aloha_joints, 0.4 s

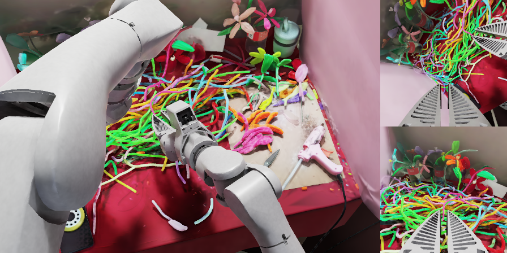R joints -59 5 -24 -114 5 -70 -7, 645 49 99, 78 30 -55, 36 -93 1, 14. L joints -66 -5 154 -75 -135 63 -2, 585 190 227, 24 32 -92, -63 -67 -40, 16. Camera 43 75 1053, 51 -8 -86, -16 -99 0
[-1.156, -0.086, 2.690, -1.312, -2.354, 1.096, -0.041, 0.13, -1.028, 0.089, -0.417, -1.995, 0.079, -1.215, -0.126, 0.11]

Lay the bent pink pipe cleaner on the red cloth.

[-1.156, -0.086, 2.690, -1.312, -2.354, 1.096, -0.041, 0.13, -1.009, 0.092, -0.415, -1.954, 0.082, -1.193, -0.123, 0.13]
